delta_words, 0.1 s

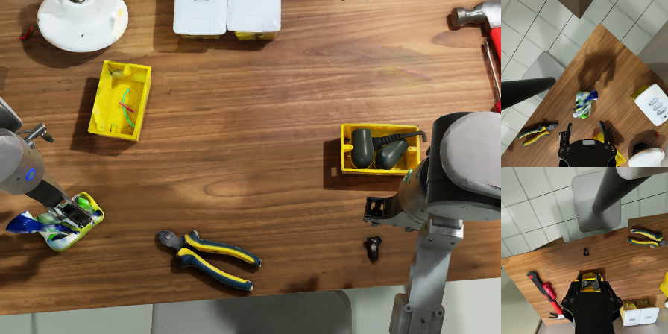R 170 706 105, 0 100 1, -98 0 19, 34. L -256 752 145, 1 100 -1, -70 2 72, 70. Camera 850, -1 97 24, 100 1 0

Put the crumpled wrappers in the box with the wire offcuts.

R tipaway 0 open 1 L left 1 up 1 near 7 cw 4 open 1
